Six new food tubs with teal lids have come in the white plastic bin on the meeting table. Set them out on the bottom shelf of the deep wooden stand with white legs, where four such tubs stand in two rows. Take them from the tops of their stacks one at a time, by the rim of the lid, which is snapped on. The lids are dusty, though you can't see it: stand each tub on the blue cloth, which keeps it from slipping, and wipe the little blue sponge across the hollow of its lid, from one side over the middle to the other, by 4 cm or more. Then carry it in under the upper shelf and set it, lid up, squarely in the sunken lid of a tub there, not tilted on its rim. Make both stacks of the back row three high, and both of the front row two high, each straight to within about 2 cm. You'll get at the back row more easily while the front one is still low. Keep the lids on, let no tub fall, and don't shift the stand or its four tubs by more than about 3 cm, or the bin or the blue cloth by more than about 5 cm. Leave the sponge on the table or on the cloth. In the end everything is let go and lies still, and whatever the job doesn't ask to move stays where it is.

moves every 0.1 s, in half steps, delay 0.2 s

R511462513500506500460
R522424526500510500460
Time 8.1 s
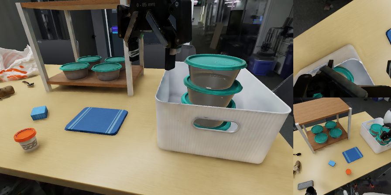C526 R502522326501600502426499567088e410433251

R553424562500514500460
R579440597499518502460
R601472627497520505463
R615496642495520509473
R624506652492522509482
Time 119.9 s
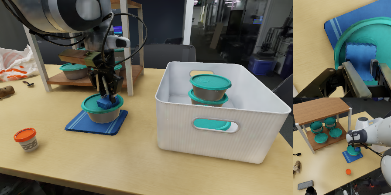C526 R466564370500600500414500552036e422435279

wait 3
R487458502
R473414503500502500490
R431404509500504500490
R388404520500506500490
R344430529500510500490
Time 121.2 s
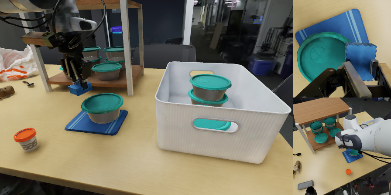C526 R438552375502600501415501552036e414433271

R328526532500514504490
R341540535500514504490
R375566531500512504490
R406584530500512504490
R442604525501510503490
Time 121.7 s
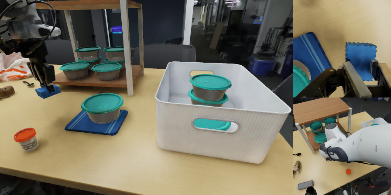C526 R408557379502600501417501556036e411433274

R466618520499508502490
R479602518500506500490
R481580517500506500490
R486542517500506500490
R488516518500506500490
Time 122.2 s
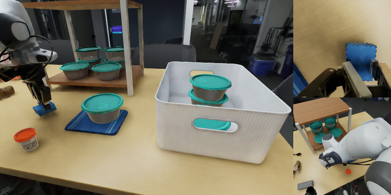C526 R400577380500600500418500557036e413437288

R488498518501506498490
R488492516501506498490
R488494516500506500534
R488494516500506500534
R488494516500506500534
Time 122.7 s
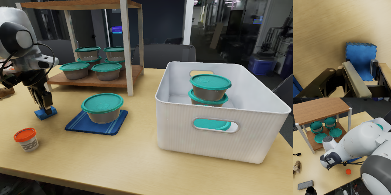C526 R400580380500600500418500557036e413438292

R488494516500506500527
R488494516500506500518
R488494516500506500509
R488494514
R490496510
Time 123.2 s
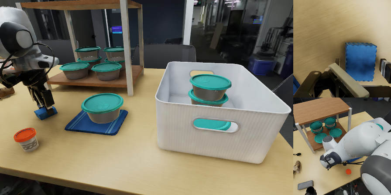C526 R399580381500600500419500558070e413438292

R491498504
R496500500
hold
hold
hold
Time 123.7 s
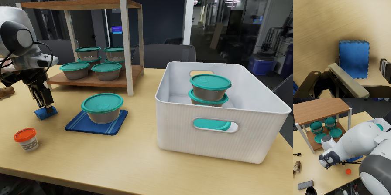C526 R398579383500600500420499560070e413438293

hold
R506454497499496493464
R512410495498494487464
R531392490493484467467
R546390484490476448477
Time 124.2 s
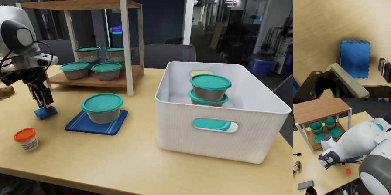C526 R399578382501600499419502559062e413438292

R558408478484470434486
R561426477483466428495
R564440481479466427500
R564450481479464427500
R563468482477464426500
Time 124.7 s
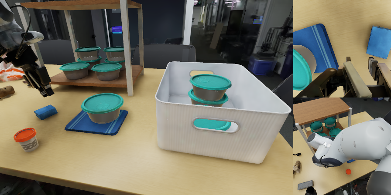C526 R409560379539592493418538542034e410436286

R558486482476462425500
R556512478475462426500
R555534476473464425500
R555552471473464430500
R555564467472466432500
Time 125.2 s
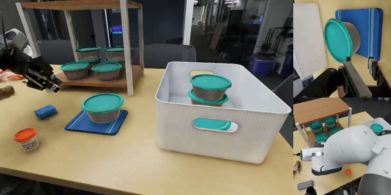C526 R424552376582557498444581518034e406438292

R554570473478476453500
R555570480483486472500
R553554486488494489500
R553536491490498497500
R535522487492498502500
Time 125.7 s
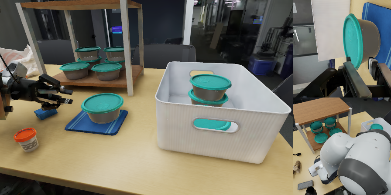C526 R434561373597524509475597502034e404447307

R519518486493500505500
R508518482493498505500
R504520481492498507500
R504520481492498507500
R504520481492498507500
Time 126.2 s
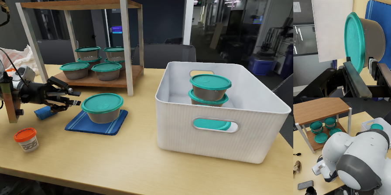C526 R439562374597521509478598502034e405448309

R503516483493500505500
R504510489495500504500
R502504492
R502498497
R501496498
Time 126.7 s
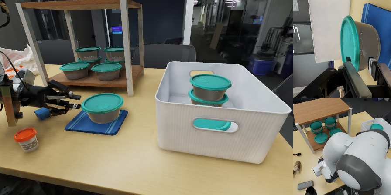C526 R440565372597523509477597499034e405448309

R500494500
hold
hold
hold
R500502496
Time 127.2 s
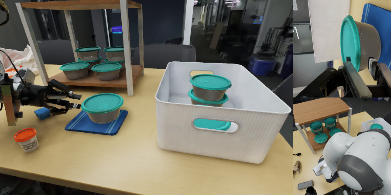C526 R440564373597524509476597499034e405448308

R498502495
R499502497
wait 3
R511502501
R523504504
R528504504
R528504504
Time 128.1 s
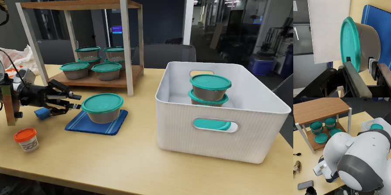C526 R440565372597524508476597498034e405448308

R519502506
R511500509
R506498510499494497494
R503496511499494497494
R501498510501494498500
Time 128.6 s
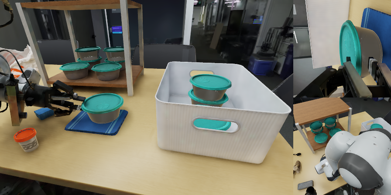C526 R444566371597525506475597499033e406448309

R503498506
R503500504
hold
hold
hold
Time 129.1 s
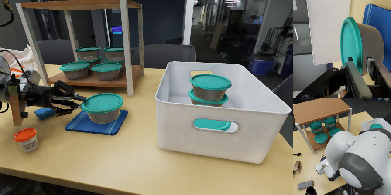C526 R444565372597524508476597498028e406448309

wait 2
R500500500500500500472
R498500499500500500472
R498500499500500500475
R500500500500500500484
R500500500500500500488
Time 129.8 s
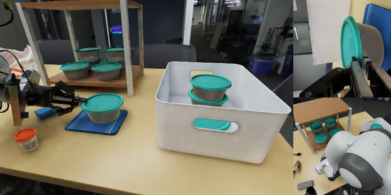C526 R444565373597524509476597498014e406447308

R500500500500500500489
R500500500500500500489
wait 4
R495464502
R491428504
R483382518500484500490
R475350525498468499490
R471334532499450497490
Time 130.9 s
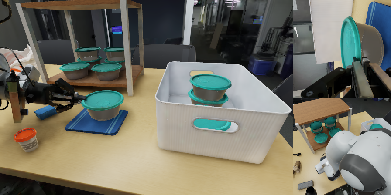C526 R444561374597524510476597499012e406445304

R472330534500438496490
R462344531500430496490
R453360531500428496490
R431386533499428493490
R415408537499428493490
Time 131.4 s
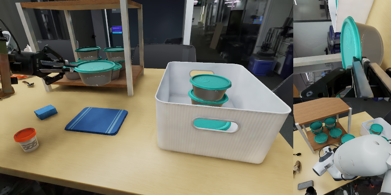C526 R437534385588524542477597492012e407434277

R391434542499430493490
R376452550501430494490
R372466561501434494490
R372472568503438495490
R390480585505448498490
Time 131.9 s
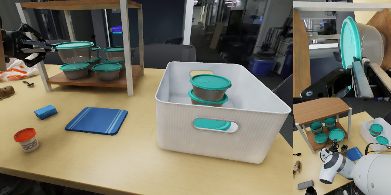C526 R418520394558521579487598484012e408432255

R404484602506454501490
R431492627505466503490
R451504645504474505490
R475514663503486506490
R492522674503492506490
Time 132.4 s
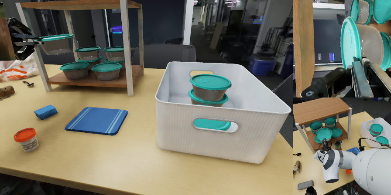C526 R400515406530516594497599484012e409432259

R503526683503496506490
R510526687503498506490
R511526689503498506490
R511526689504498505490
R509526684504498505490
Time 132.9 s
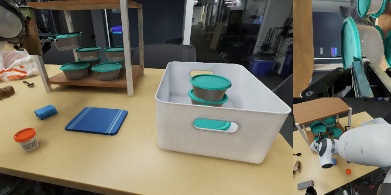C526 R401516431526514596499599486012e410435282

R508528679504496505490
R506526661
R506524645
R503520625
R502518611
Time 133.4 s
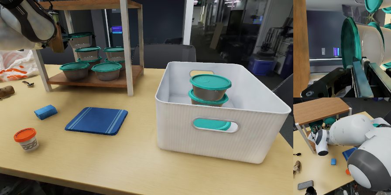C526 R405519457525512596497599488012e412444303

R497516583
R494514561
R491518541
R490518531
R490520526
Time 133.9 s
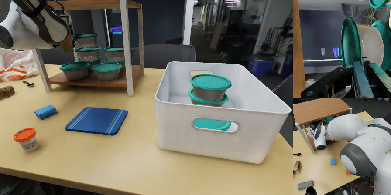C526 R407521469525513596497599488011e413451313

R490522526
R491518525
R491514525
R491510525
R491506525
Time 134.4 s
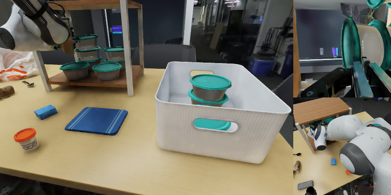C526 R407523470524513596497599487011e413452314

R491506525
R492506523
R491506516
R492504509
R494500503
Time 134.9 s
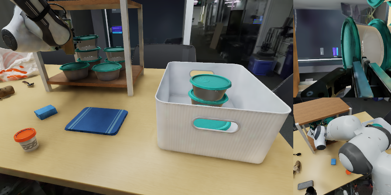C526 R407524472524513596497599488011e413453316

R498496499
R502496497
R502496497
R503496495
R504500493
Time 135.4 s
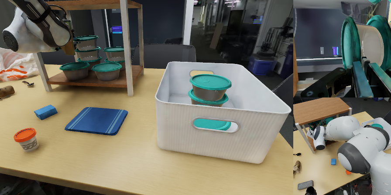C526 R406525474524513596497599488011e413455317

R504502489
R504506489
R504508489
R504506489
R506504490
R506504490502502501523
R504504489502502501523
R504504489500502500522
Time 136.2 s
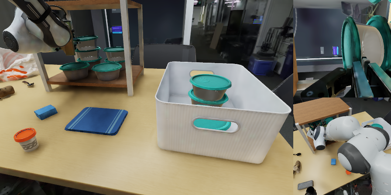C526 R406525474524512596497599488011e413455317

R501504489500500500513
R500500491500500500505
R501498494
R501496494
R500494496
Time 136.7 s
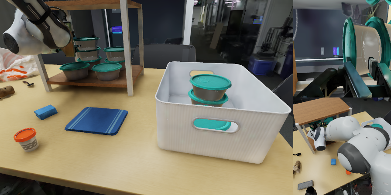C526 R406526473524512596497599489034e413454317

R499496497
hold
hold
hold
R493500471
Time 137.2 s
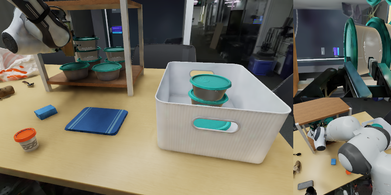C526 R406525472524512596497599489034e413453316

R487498442499502502500
R477496398497508501500
R471492363496514503500
R473490336494520503500
R480490319491524504500
R507490320483528506500
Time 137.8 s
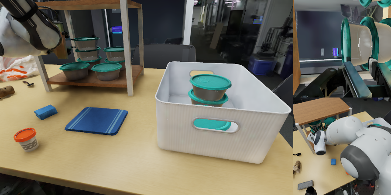C526 R402526460527513596495599488034e411448309

R533488326477530508500
R571486345467532514500
R595486358461534520500
R611486379455532527500
R619484397453530531500
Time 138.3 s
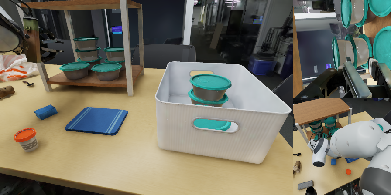C526 R405526431541526587484596479034e409437288

R614484415457526531500
R606486426460522530500
R596490435462518531500
R591492441465518531500
R595492445466516532500
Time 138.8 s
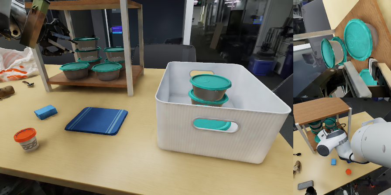C526 R429524412551556565459583461034e412433270

R597492449468516533500
R615492450467516534500
R631492450467518534500
R643494457469520535500
R648492466472520534500
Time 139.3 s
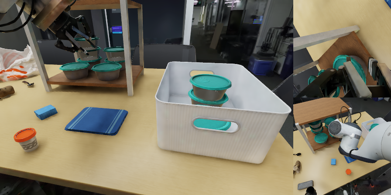C526 R450525398546578542436562454034e415432263

R652494482475518532500
R656498496478516531500
R663506508481514530500
R669510517483514530500
R674512524484514528500
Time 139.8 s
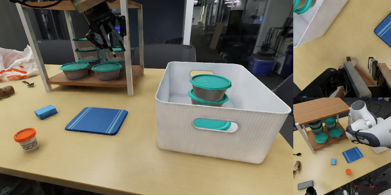C526 R479526386532593521418538458034e420433265

R679512529484512528500
R679512532487512527500
R682512535487512527500
R684514536487512527500
R685514537489510528500
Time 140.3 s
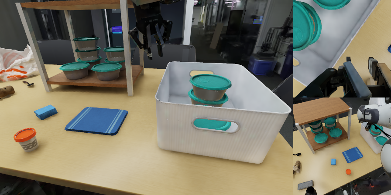C526 R510529381515599508407517468034e428437283

R652548544493506521500
R620580549496500516500
R569592552498494508500
R534586554502492505500
R515564552504490505500
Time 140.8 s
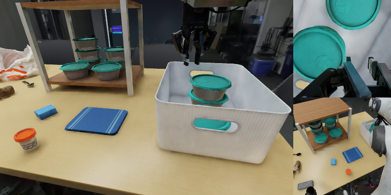C526 R537536378501600499402501479034e443451303

R512546548508490502500
R515524543512492500500
R517512539512492500500
R514504536512492500500
R513502535512492500500
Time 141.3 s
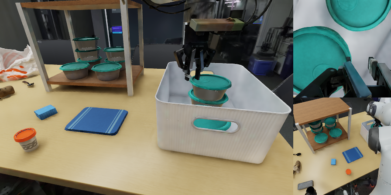C526 R538548380499600495402498479034e447458309

R512502536511492501500
R512502536511492501500
R511502529509494500500
R512502520505496498500
R507502513
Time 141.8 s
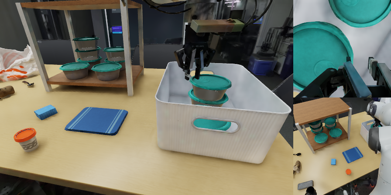C526 R539548383499600499403499477034e448458309

R503500506
hold
hold
hold
hold
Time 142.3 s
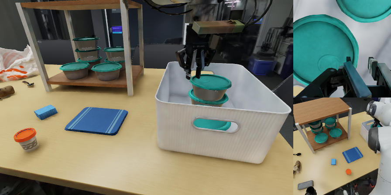C526 R540549385500600501403500475034e449460310

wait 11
R501514498
R504530497
R504536497
R504538500
R507528504
R506518506
R505510507503498499490
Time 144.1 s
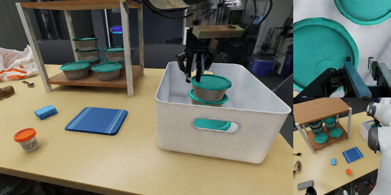C526 R540552384499600499403499476034e449460310

R505508507503498499490
R505508507503498499492
R505508507
R505506507
R504506505
